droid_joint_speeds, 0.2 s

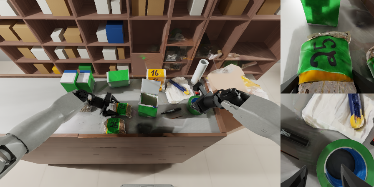R joints -20 -59 43 109 -52 -52 3, 531 -235 81, 39 32 -87, 64 -77 0, 49. L joints 32 49 -58 -74 30 -14 64, 535 189 16, -7 -87 -49, -100 8 0, 67. Torso joints -57. Base. Camera 158 60 727, 56 0 -83, 0 -100 0

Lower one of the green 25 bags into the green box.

[0.00, 0.00, 0.00, 0.00, 0.00, 0.00, 0.00, 0.44, 0.01, 0.01, 0.00, -0.03, -0.01, 0.01, 0.00, 0.71, 0.000, 0.000, 0.000, 0.00]
